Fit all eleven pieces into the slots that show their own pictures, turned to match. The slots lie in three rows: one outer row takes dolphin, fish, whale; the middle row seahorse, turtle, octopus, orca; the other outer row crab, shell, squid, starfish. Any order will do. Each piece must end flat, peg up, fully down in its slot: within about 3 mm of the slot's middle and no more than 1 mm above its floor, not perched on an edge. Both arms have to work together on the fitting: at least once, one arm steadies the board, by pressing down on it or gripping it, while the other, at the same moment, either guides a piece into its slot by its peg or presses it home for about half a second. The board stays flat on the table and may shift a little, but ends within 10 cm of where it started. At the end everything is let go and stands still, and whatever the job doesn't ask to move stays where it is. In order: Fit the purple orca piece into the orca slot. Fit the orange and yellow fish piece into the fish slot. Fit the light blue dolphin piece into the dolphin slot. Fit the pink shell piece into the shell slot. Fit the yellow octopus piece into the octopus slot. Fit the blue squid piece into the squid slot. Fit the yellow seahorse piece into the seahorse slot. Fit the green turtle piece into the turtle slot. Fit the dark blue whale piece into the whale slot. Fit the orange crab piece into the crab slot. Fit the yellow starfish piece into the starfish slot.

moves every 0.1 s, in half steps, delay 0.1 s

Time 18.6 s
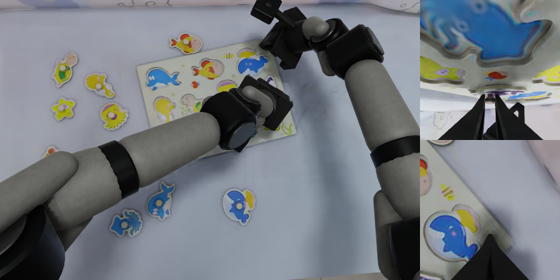C582 R538648321455586523545500589000e562567227 L539646295531581550415499553011e459560232

L506504494
L506504496
L506504500
L502504496
L501504490
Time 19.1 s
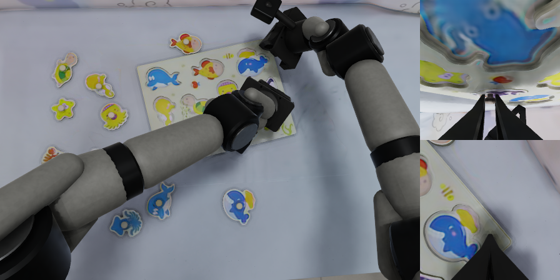C582 R538648321455586523545500589000e562567227 L539647295530581550415499552011e460561232

L500504494
L506506496
L504506498
L502504496
L502504494
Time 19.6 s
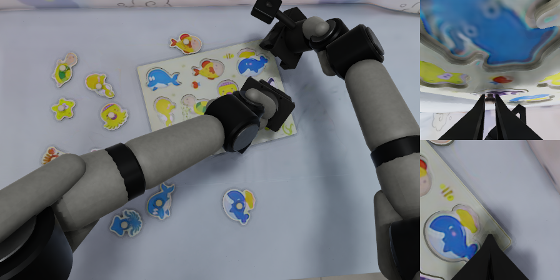C582 R538648321455586523545500589000e562567227 L540647295530581551415499552011e461561232

L502504494
L502504496
L500504496
L502504496
L502504496
L500502498500500498522
L500500500500500498522
L498490502500500500515
L498478506
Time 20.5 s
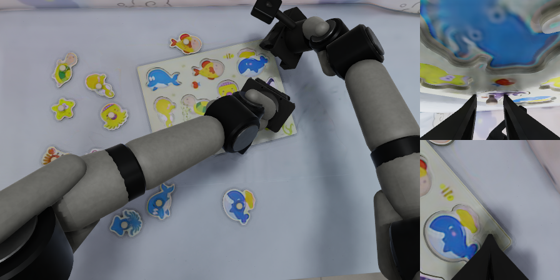C582 R538648321455586523545500589000e562567227 L540648294530581550415500552031e460561232

L498462506
L496450506
L496446506
L494446508
L493466510
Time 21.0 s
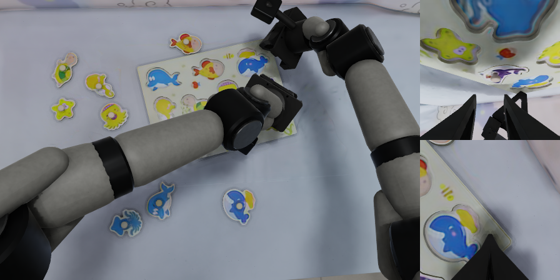C582 R538648321455586523545500589000e562567227 L541639293531581550415500553031e457558233

L493484510
L494494506
L494496506
L496496504
L498496504
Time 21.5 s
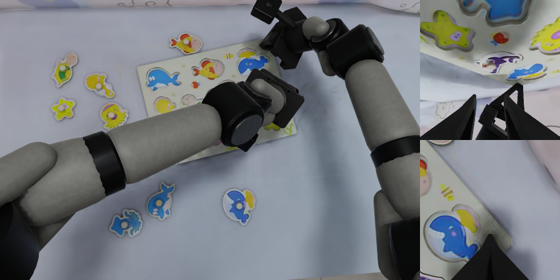C582 R538648321455586523545500589000e562567227 L540636294531581550415499553031e456555234

L500496502
hold
hold
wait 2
L493498510500496500500e496504500
L474496535502484496500e488514499
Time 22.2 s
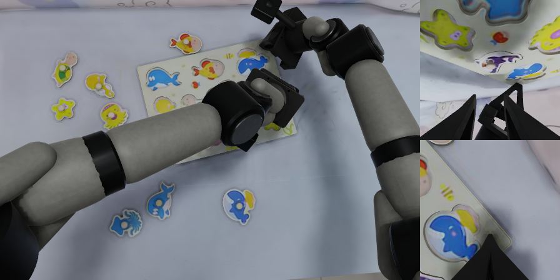C582 R538648321455586523545500589000e562567227 L540636295530581550414499552031e455556234

L442496567502468494500e474526497
L399508589500454496500e464540494
L365518597498446500500e458546492
L343532586496446502500e457548488
L340544564494450504500e459546486
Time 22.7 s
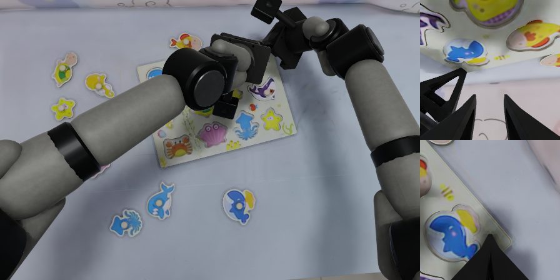C582 R538648321455586523545500589000e562567227 L518634315514579559402503519031e449562233

L358544543494458506500e467538486
L409532519496474504500e479526489
L466516504498490502500e492512494
L502504498
L508496500
